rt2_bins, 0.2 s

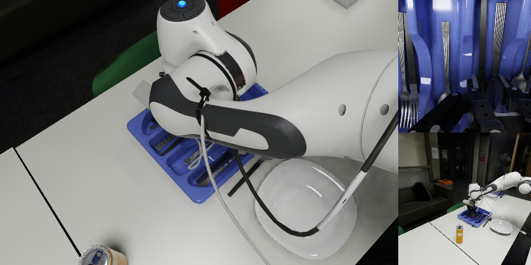R 758 34 68, 0 0 -100, 100 8 0, 26. Camera 463 258 728, 34 -29 -89, -66 -76 0

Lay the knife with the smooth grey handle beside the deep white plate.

0 128 127 116 128 128 128 179
